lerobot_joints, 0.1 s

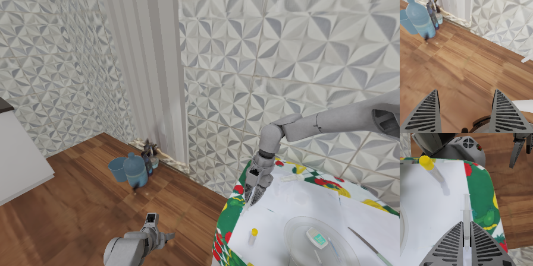R joints 46 -38 -133 -77 15 21 55, 483 -193 56, -15 13 -98, 65 76 0, 14. L joints 67 0 0 -102 0 54 -1, 442 218 -152, 51 -2 -86, -1 -100 2, 119. Base. Camera 47 23 692, 84 1 -54, 0 -100 0
{"right_j1.pos": 46.3, "right_j2.pos": -38.2, "right_j3.pos": -132.8, "right_j4.pos": -76.7, "right_j5.pos": 15.3, "right_j6.pos": 21.2, "right_j7.pos": 55.5, "right_grip.pos": 12, "left_j1.pos": 67.0, "left_j2.pos": -0.1, "left_j3.pos": 0.4, "left_j4.pos": -101.9, "left_j5.pos": -0.4, "left_j6.pos": 54.5, "left_j7.pos": -0.6, "left_grip.pos": 99, "forward.pos": 0.0, "left.pos": 0.0, "turn_left.pos": 0.0}

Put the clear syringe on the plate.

{"right_j1.pos": 48.2, "right_j2.pos": -40.8, "right_j3.pos": -135.2, "right_j4.pos": -78.8, "right_j5.pos": 10.2, "right_j6.pos": 24.2, "right_j7.pos": 53.3, "right_grip.pos": 0, "left_j1.pos": 67.0, "left_j2.pos": -0.1, "left_j3.pos": 0.4, "left_j4.pos": -101.9, "left_j5.pos": -0.4, "left_j6.pos": 54.5, "left_j7.pos": -0.6, "left_grip.pos": 99, "forward.pos": -0.2, "left.pos": 0.1, "turn_left.pos": 0.0}
